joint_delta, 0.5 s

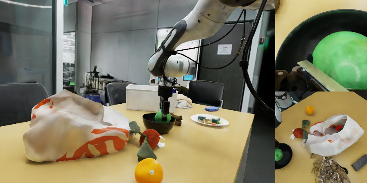R joints -9 18 -20 -115 6 134 -73, 531 -285 66, -1 -1 -100, -65 76 0, 77. Camera 95 475 317, 62 -77 -14, -77 -64 7

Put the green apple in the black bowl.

R494527507498521528482460
